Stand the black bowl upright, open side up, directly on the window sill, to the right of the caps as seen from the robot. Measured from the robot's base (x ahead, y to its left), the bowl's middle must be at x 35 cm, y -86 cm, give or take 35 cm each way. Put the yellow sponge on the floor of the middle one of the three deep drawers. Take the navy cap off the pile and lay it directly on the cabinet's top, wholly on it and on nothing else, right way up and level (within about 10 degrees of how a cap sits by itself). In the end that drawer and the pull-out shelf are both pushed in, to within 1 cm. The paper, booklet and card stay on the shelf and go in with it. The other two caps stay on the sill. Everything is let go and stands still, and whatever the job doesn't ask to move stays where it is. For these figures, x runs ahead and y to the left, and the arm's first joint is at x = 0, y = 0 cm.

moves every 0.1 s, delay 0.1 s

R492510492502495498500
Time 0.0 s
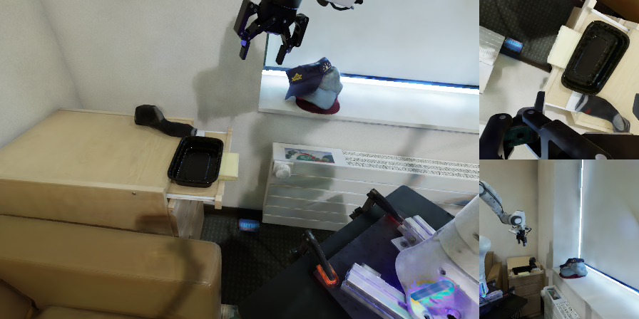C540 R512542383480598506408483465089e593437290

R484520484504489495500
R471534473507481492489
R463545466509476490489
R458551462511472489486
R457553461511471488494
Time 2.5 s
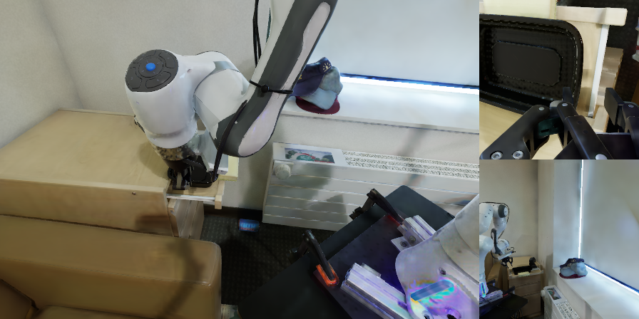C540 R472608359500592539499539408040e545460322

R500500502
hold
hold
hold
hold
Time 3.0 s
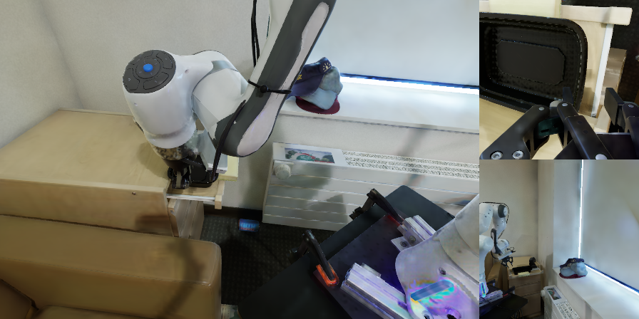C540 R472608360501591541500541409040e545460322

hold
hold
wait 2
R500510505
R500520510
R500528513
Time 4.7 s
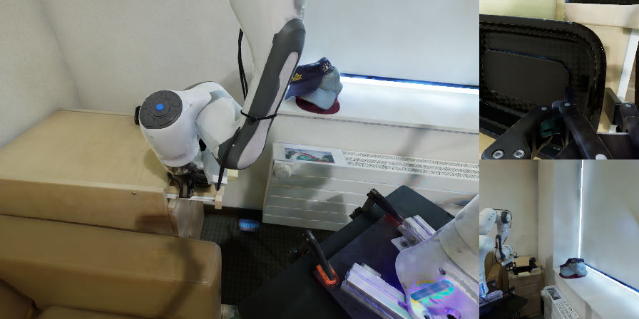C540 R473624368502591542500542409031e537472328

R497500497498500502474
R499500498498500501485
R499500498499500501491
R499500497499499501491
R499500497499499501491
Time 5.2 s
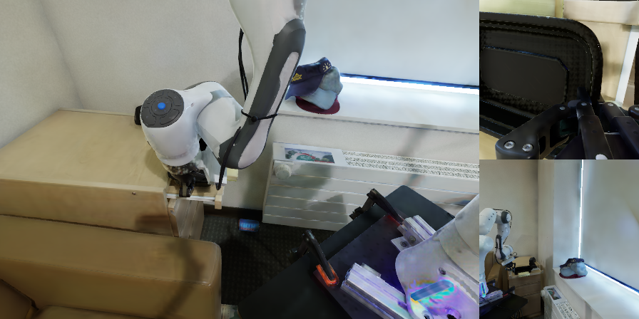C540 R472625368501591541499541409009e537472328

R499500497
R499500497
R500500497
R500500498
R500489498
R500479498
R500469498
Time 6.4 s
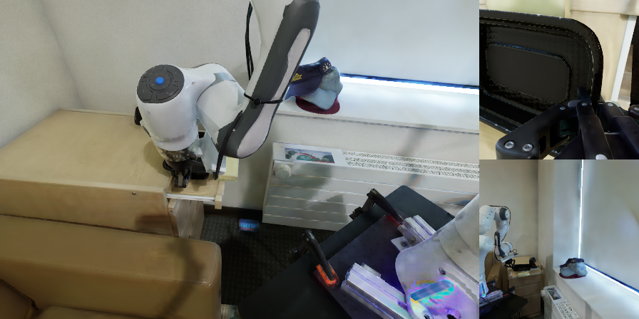C540 R470613367497592540499540408009e542465325

R526454502501501496491
R526471502501502495491
R524486501501502494491
R521494501500502494491
R518496502500502494491
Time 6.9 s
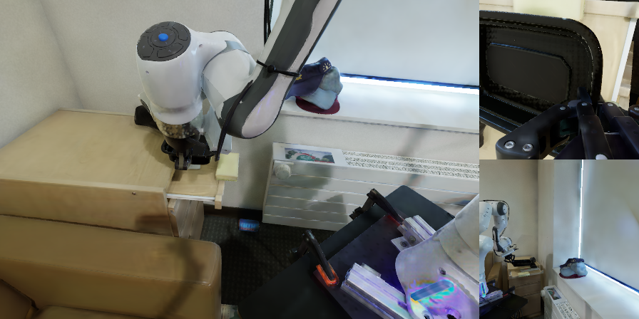C540 R471601366496591540499541409009e550456321

R516495504500502495491
R513494504501502496491
R509494503
R505496501
R502498499
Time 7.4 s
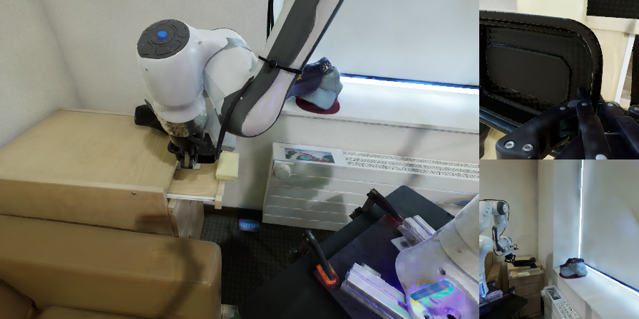C540 R475600367501591541500541409009e551455321

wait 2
R498501501
R498501501
R498501501
R498501501
R498501501
R498501501
R498501501
R515499507501505501491
R532497514502510501491
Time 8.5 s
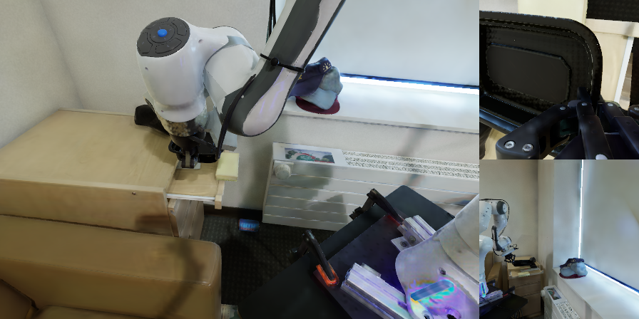C540 R476599367501591541500541409009e552454321

R560494524503517502491
R582490530505522502491
R597485531506524503491
R602481529506525503491
R604480523506522504491
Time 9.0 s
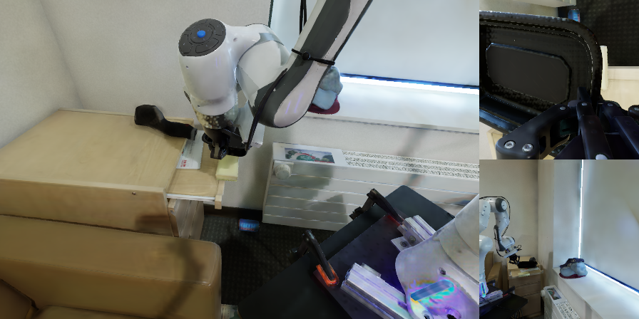C540 R499599378512589543480545413009e559450321

R603479517505520504491
R603480511503516505491
R602480506502514505491
R602479503501512505491
R601479501501511505491
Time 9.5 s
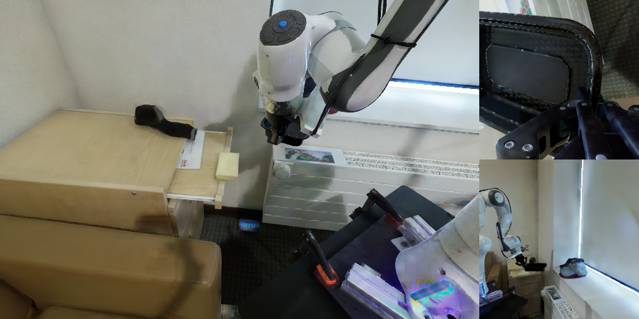C540 R539593389523587543460549422009e574443316

R599479500501510505491
R598479500501508504491
R597480500501507504491
R596480501501507504491
R595480504501507504491
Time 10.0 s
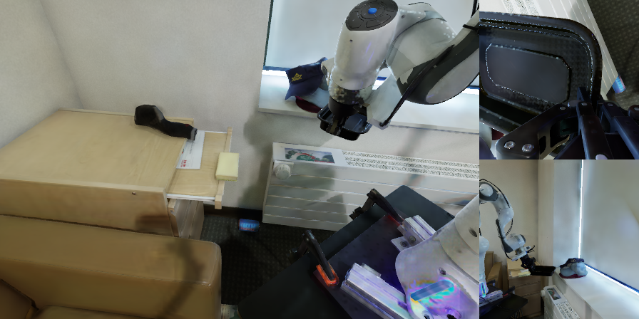C540 R584587393529587540447549431009e592438309

R594481506501506503491
R591484517501505503491
R589487528501503503491
R579492547
R571499562
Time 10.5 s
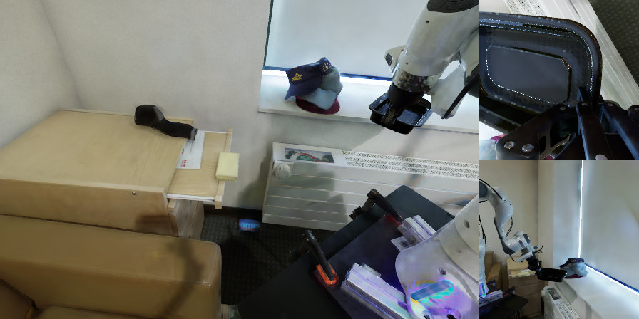C540 R616580398530587538439548437009e601438306

R555510576499495500491
R542519586498493500491
R527526594498490500491
R518530598499489500491
R512531600500488500491
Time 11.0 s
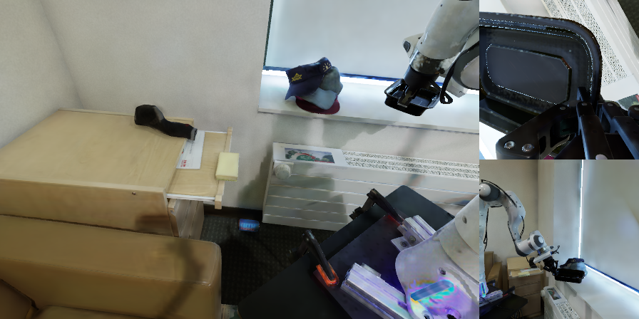C540 R636579424529588538441548435009e601444325

R511529600500487501491
R512526600501488501491
R514525600501489501491
R513526589501491500491
R511529578501492500491
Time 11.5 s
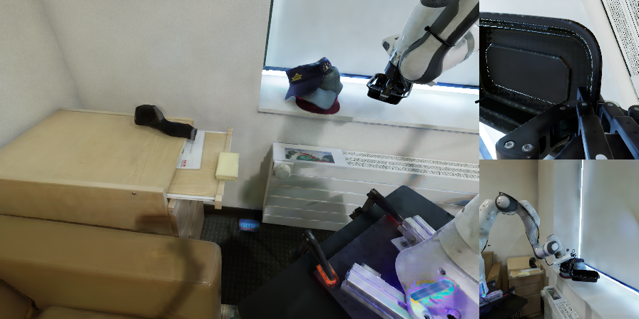C540 R639586456523588541450547427009e609458345

R508537555501495500491
R505543537501497501491
R504542522
R502536515
R501527512
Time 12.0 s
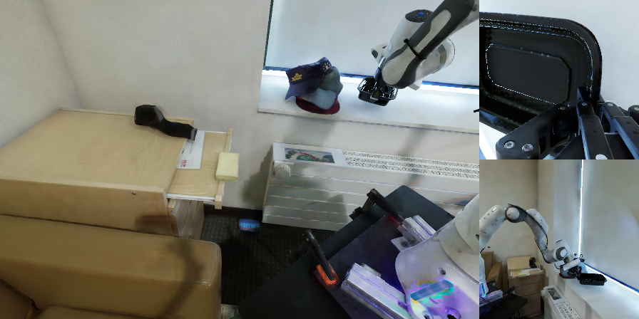C540 R641597471521589541453546425008e615472355

R501520511
R501514510
R501509509
R500507508
R500505508
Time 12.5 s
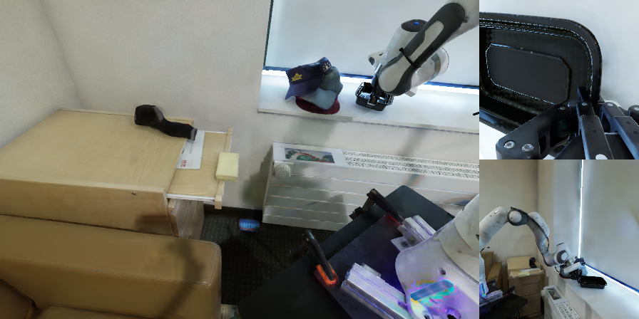C540 R641602472520589541453546424008e616476358

R500505507
R500506507
R500506505
R500505504
R500503503
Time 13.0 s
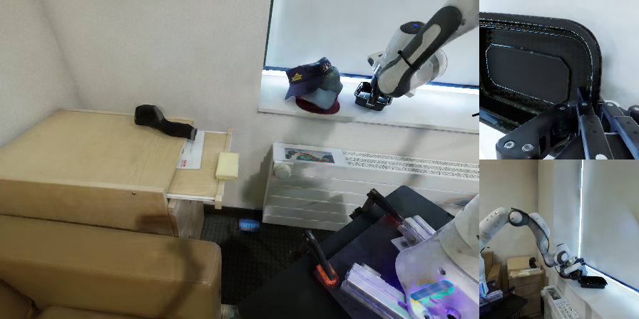C540 R641603473520588543454547425008e616477359

R500501501
hold
R500501498
R500501498
R500501498
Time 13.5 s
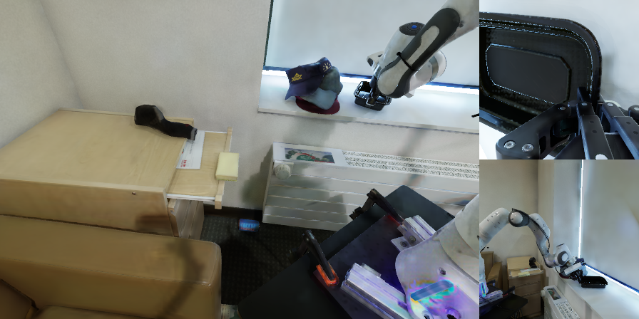C540 R641603474520588544454548425008e616478360

R500501498
R500501498
R500501498
R500501498
R500501498
R500501498499500500526
R500501498499500500526
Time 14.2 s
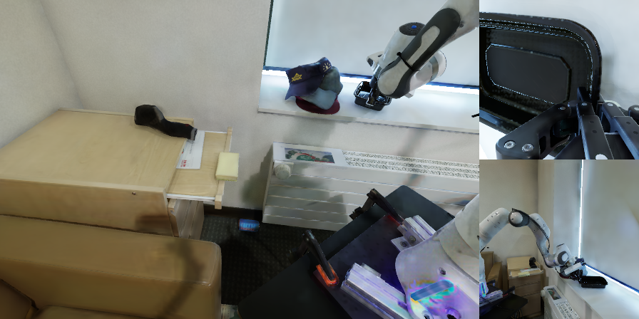C540 R641604474520588544454548425009e616478360

R500501498499500500525
R500499499500500500514
R501496500500500499505
R500497499
R500497499
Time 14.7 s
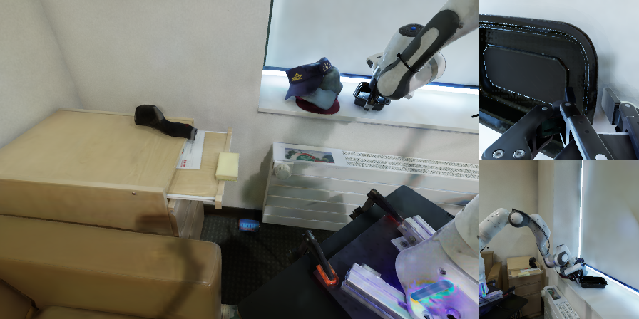C540 R641605474520588543454548425035e616478360

R500497499
R500497499
R500497499
R500497499
R500497500
R497484493
R494472486
R491458482499501501500
R489449478
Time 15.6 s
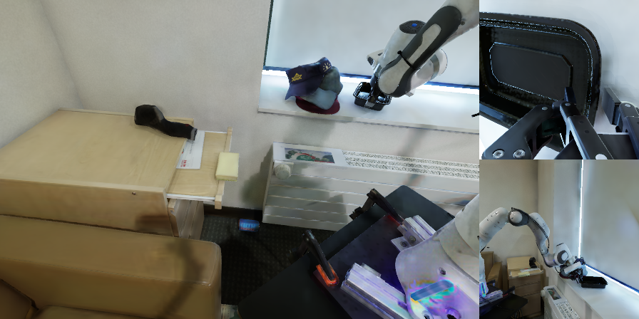C540 R641601473521587544455549425035e615475358

R486434481496503503507
R484423484494504505507
R479414489492504507511
R474409492491503507506
R457423500490503508512
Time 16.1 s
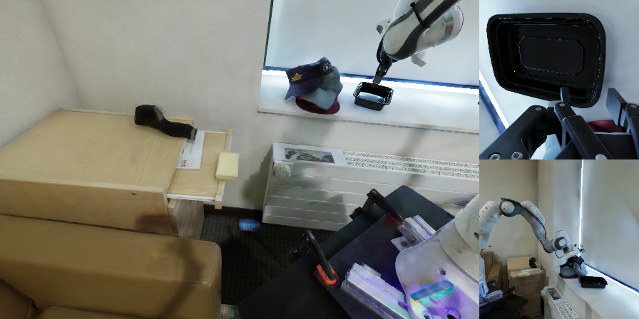C540 R637574471521590539448544427046e613461347

R442439509490503508507
R427465521491503509511
R419486530492503509505
R416501536493504509511
R415509541493504510506
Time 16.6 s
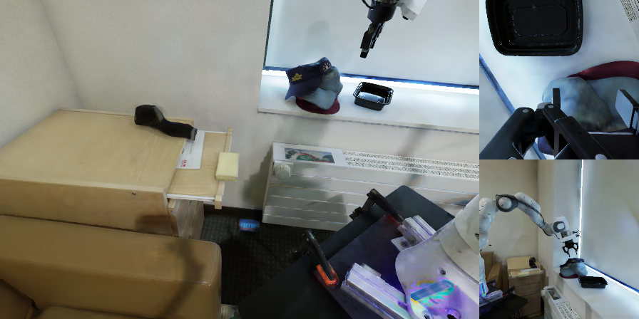C540 R614553473518594527441533426062e605455342

R420513543494504510509
R426515543494505510500
R438520538496504508500
R448525533497503507500
R459529526498501506500
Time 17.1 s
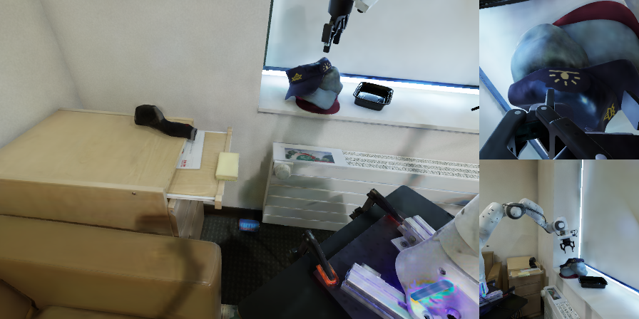C540 R585555482514597520436525427072e597464353

R468530522498501505500
R481522518499500504500
R491514515499500503500
R497507512
R500504510
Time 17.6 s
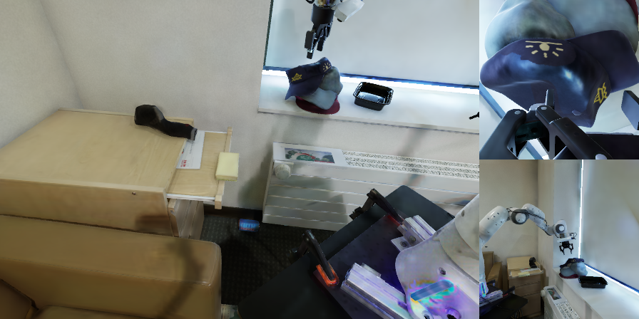C540 R575562486512598519435522427072e593471359

R500504509
R499505508
R498506507
R497505505
R497503503
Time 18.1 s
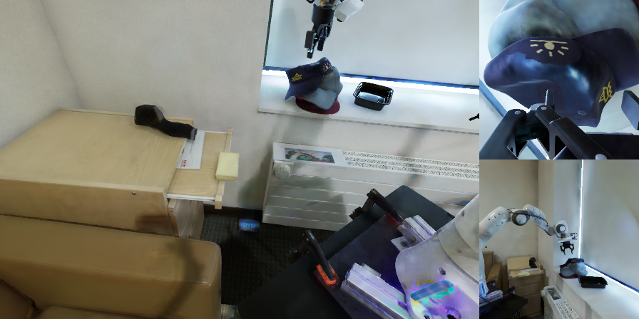C540 R576563488511598519434521428072e593473360

R497500501
R498498499
R499498498
R500498498
R501499498
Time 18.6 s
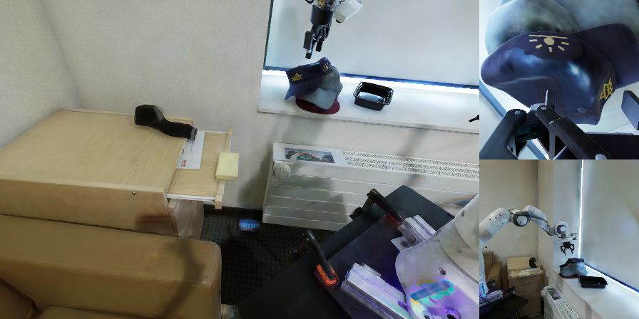C540 R575563489510598518434520428072e593475361

R501499498
R501499498
R501499498
R501499498
R501499498
R502512500500498500500
R504524502501496500500
R505532503501496500500
R505536506502497501500
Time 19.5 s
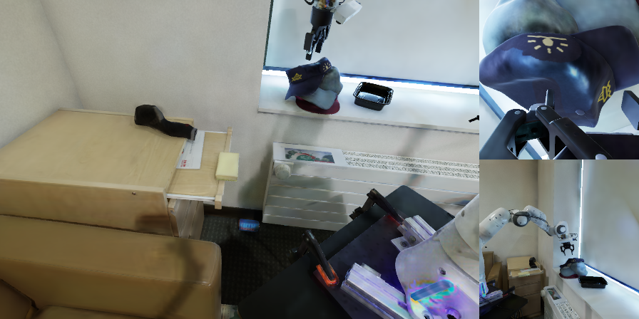C540 R575566488510598518436520426072e593476362

R505535509
R504533510
R503523509
R501514508
R500508508503499500460
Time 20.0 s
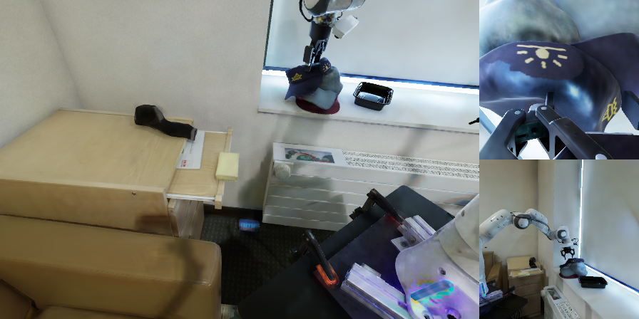C540 R577575489509598517437519425072e594479364

R500507508503499500460
R500507507502499500460
R498509505502499500460
R498510503501500500460
R499510503501500500463
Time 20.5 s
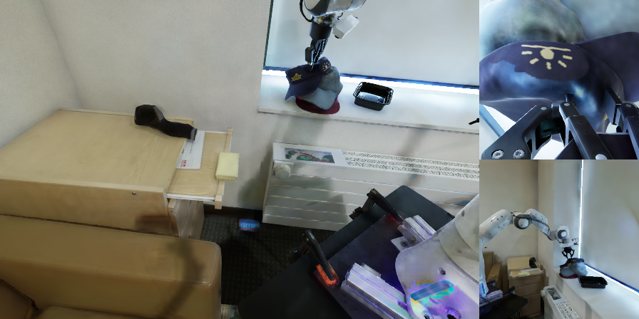C540 R577575490509598519437520425035e594479364

R499509503501500500466
R499509503501500500466
R499509503501500500466
R499509503
R499509503
R499509503
R499509503
R499499503
R499489503
R499477501
R499466499
R499452495
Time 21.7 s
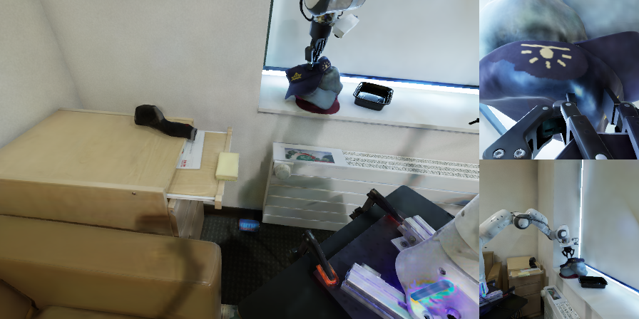C540 R576573491508598520437521425034e594478363

R500439490
R500432486
R500430483
R500447484
R500466487
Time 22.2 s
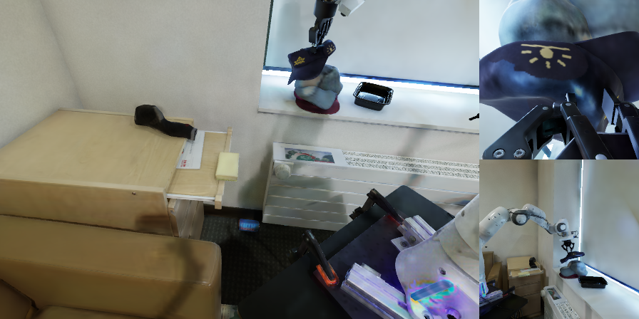C540 R576556490509597521437522425034e593472360

R501483489
R501492491
R501494491
R501493492
R501492493
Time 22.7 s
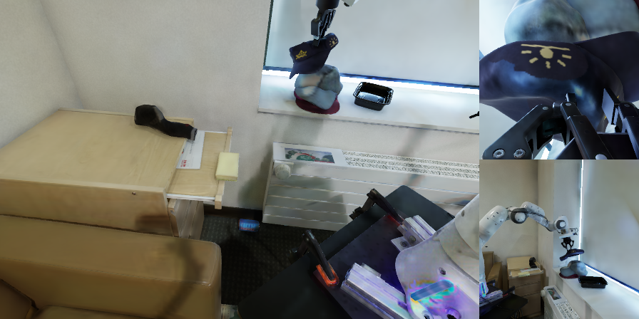C540 R576551489509597521437522425034e593470358

R501492494
R500493495
R500496496
R499499497
R500502499
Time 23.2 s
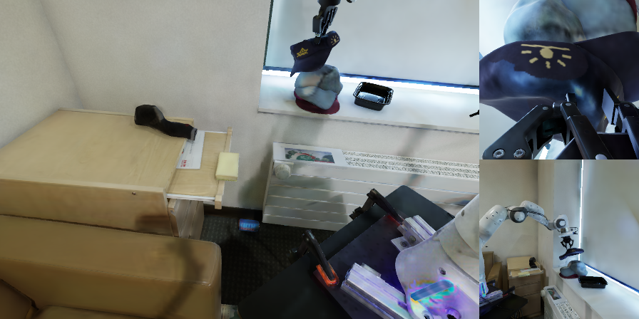C540 R576549487508598520437521425034e594468357

R500502500
R500502501
R500501502
R500500502
R500500503
R500500503
R500500503
R500500503
R500499486501501501490
R499498469501502502490
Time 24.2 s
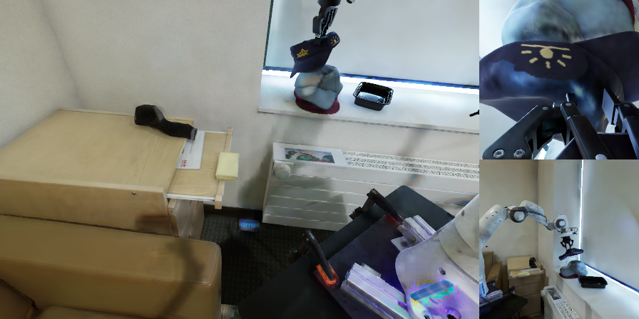C540 R576550486508598519437520425034e594467355

R499496442501504503490
R500494418501506504490
R500492400501507504490
R501491389501508504490
R496493385501508504490
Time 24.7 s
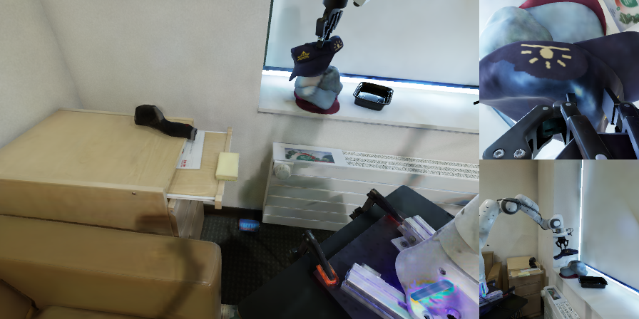C540 R575549469502598520434516427034e595454342

R491496385501509504490
R477501391502509505490
R466504398503509505490
R449509412503509505490
R436512424503509505490
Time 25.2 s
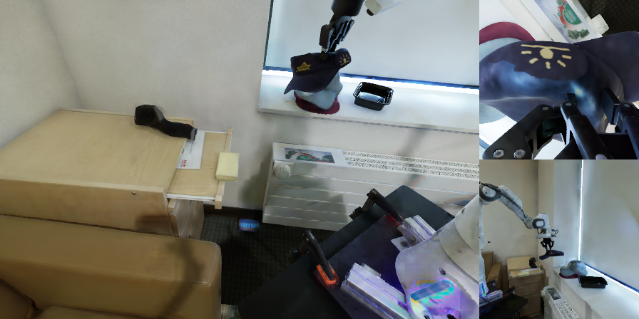C540 R564550429495598519426509434034e589439312

R424515440504509505490
R417517453504509506490
R413519462503509506490
R410520468503508507490
R408520472502508507490
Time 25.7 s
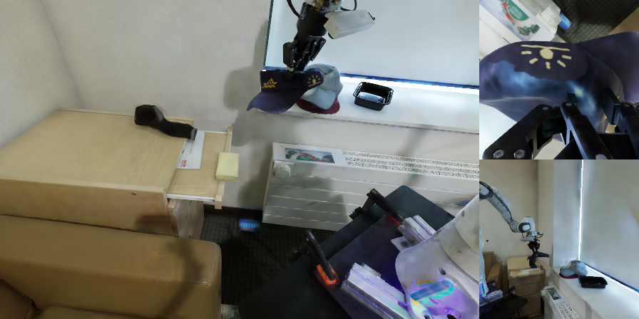C540 R537557410491597522420506440034e583438301

R406522474502507507490
R404525476501507507490
R401525477501507508490
R397525480500507509490
R394525483500508510490
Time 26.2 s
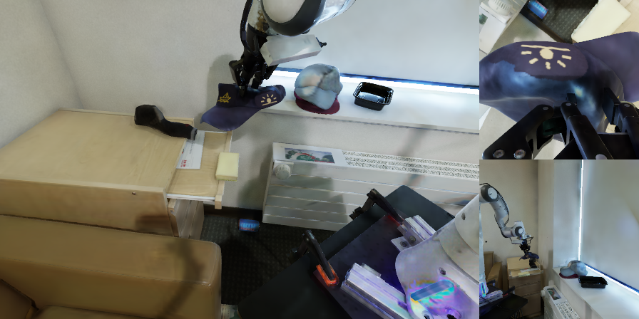C540 R505566396487596526415503447034e579440309

R394525487499508510490
R396526491499508509490
R399527495500507508490
R402528498500507507490
R403528500501507506490
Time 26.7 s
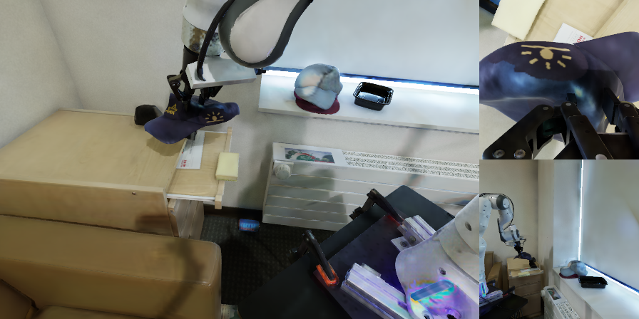C540 R470574386479594527412493453034e569448325

R404529502501507505490
R404529504502508505490
R404529505503508505490
R406529506503507504490
R408529507503507504490
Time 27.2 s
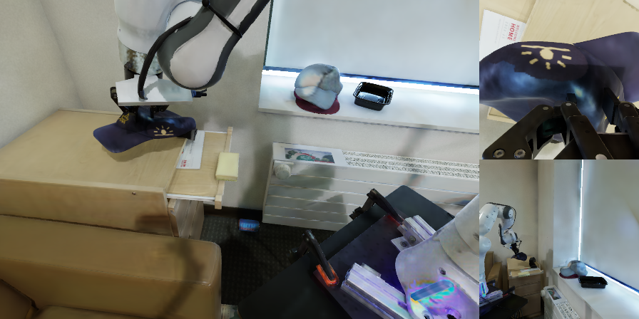C540 R438582382473592528410485460034e551462333

R423532508503506503490
R437535510504506502490
R458540511504505501490
R473543512504503500490
R484539511503502500490
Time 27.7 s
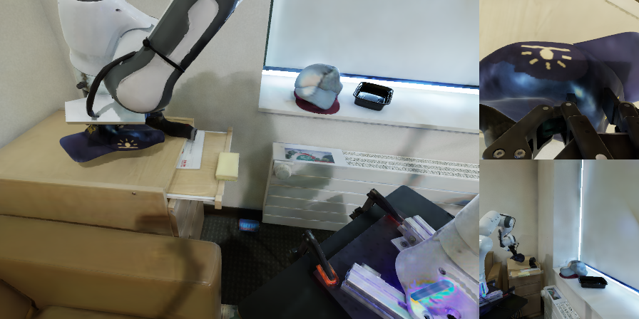C540 R417592380471591529408482464034e536479334

R488535510503502500490
R489527509503502501490
R488522507504501501490
R488515505504501501490
R489510504504501501490
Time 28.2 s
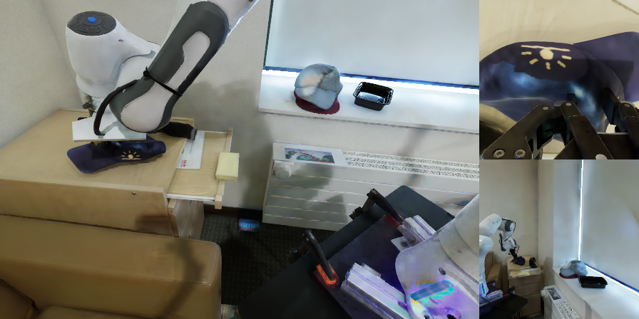C540 R416603382472591529408483465034e532487335

R490506503503501501490
R491505504503501501490
R492505504503501501490
R492505504503501501490
R493505502
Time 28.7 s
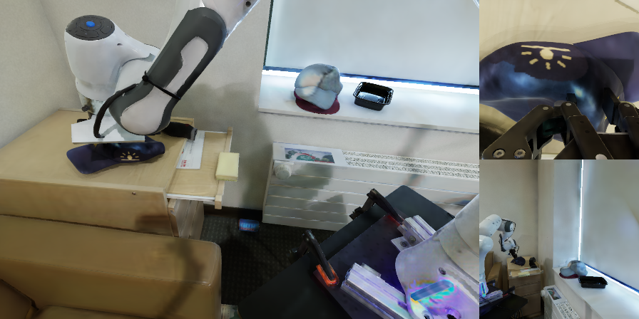C540 R415603383472591531408483466034e531488335

R494504501
R496502501
R499500502
hold
hold
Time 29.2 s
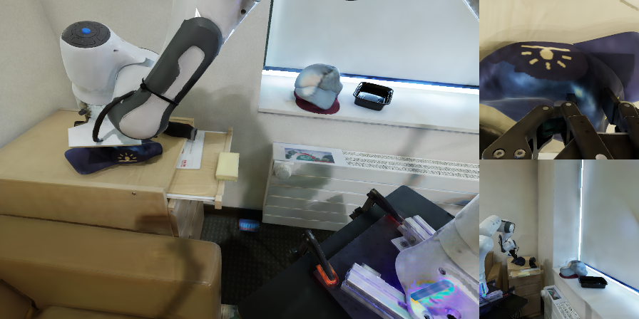C540 R413605383471590532408483466034e529490334

hold
hold
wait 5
R501500499500500500531
R501500499500500500531
R501500499500500500531
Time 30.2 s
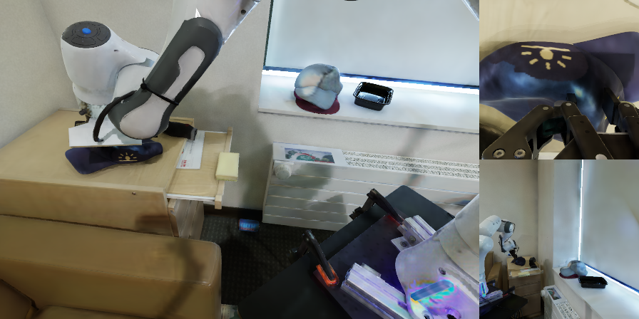C540 R413605383471590533408483466038e529490334

R502501499500500500522
R503501499500500499512
R503501500
R503501500
R503501500
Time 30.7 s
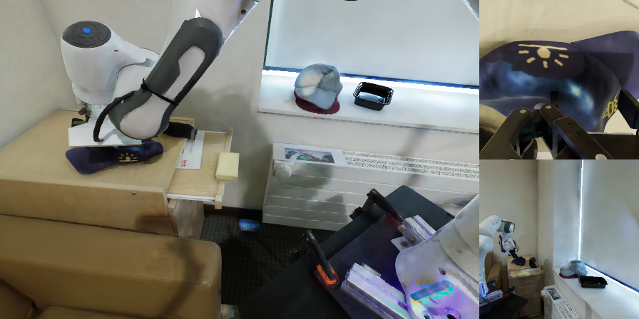C540 R413605383471590532408483466065e529490334

R503501499
R503501499
R503501499
R502500499
hold
R506484494
R511470489
R524457484498507500500
